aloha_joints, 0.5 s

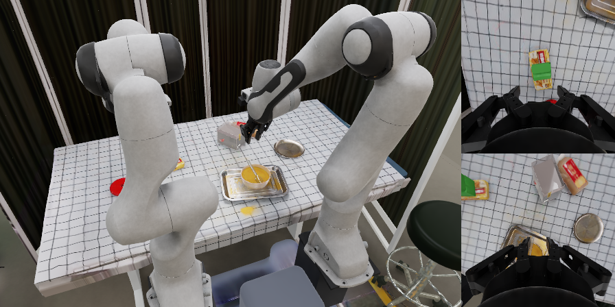R joints 28 -12 -14 -156 -6 156 -39, 428 -135 166, 19 6 -98, 23 -97 -1, 37. L joints 8 13 -10 -125 3 138 35, 559 235 138, 0 -1 -100, -99 -12 0, 85. Camera -533 262 889, 75 -24 -61, -30 -95 0
[0.140, 0.236, -0.170, -2.175, 0.049, 2.408, 0.608, 0.99, 0.488, -0.212, -0.250, -2.726, -0.102, 2.719, -0.689, 0.44]

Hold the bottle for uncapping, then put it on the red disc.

[0.252, 0.205, -0.154, -2.243, 0.054, 2.441, 0.962, 0.90, 0.486, 0.137, -0.320, -2.347, 0.104, 2.591, -1.145, 0.63]
